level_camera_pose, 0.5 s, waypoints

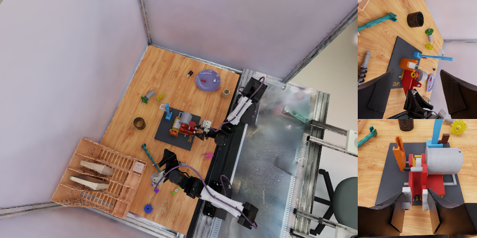R 100 1257 320, -93 23 28, 29 1 96, 40. L -66 1127 142, -66 46 59, -7 -83 56, 84. Camera 1349, 0 95 30, 100 0 0
R525814330407523528529501596040 L483782286434546559493417556084

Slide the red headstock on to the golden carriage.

R520814332407524528529501596000 L484782286434546559493418556084
